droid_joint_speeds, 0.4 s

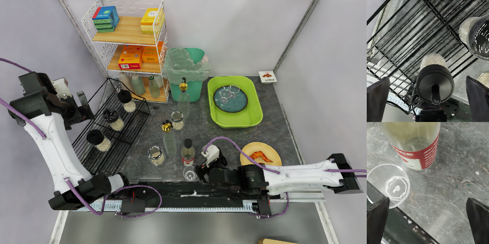R joints 88 55 33 -25 38 32, 93 -58 128, 63 54 -56, 65 -76 1, 84. L joints 29 73 101 -85 1 2, 209 418 319, 49 24 -84, 44 -90 0, 82. Camera -114 17 859, 50 2 -86, 0 -100 -2

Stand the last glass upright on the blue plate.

[0.19, 0.22, -0.02, 0.22, 0.07, 0.02, 0.00, 0.00, 0.00, 0.00, 0.00, 0.00, 0.00, 0.00]
